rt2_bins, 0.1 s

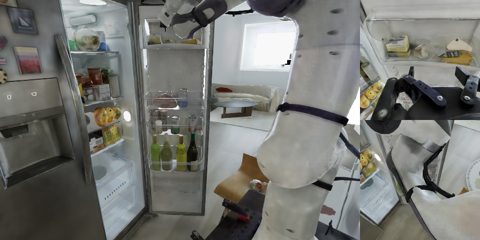R 690 -313 1534, 69 -64 -33, -69 -73 -3, 88. Camera -34 433 1384, 64 -70 -32, -74 -68 0

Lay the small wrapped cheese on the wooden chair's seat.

0 128 129 128 128 127 128 0
